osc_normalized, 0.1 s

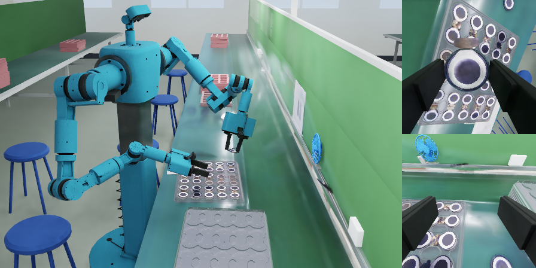R 418 -189 166, 87 35 -34, 37 -93 0, 68. L 472 32 185, -14 -37 -92, -75 -57 34, 48. Camera 938 -1680 900, -32 88 -34, 94 34 0

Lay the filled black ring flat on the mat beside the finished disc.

[0.000, 0.000, 0.000, 0.000, 0.000, 0.000, -0.88, 0.002, -0.001, -0.003, 0.000, 0.000, 0.000, -0.19]
